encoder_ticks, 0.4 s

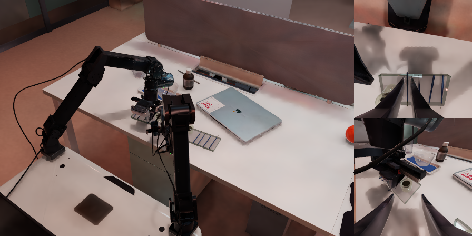R joints 39 118 42 60 -9 -3, 358 29 48, 63 72 -28, 75 -66 0, 58. L joints -25 133 111 -77 7 147, 356 106 23, -23 -3 -97, -13 99 0, 14. Camera -508 -617 940, 65 43 -63, 56 -83 0
2495,3391,2531,2731,1950,2015,58,1768,3565,3307,1172,2123,3725,14

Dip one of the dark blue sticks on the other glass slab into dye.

2495,3391,2531,2731,1950,2015,58,1769,3563,3311,1162,2133,3727,0
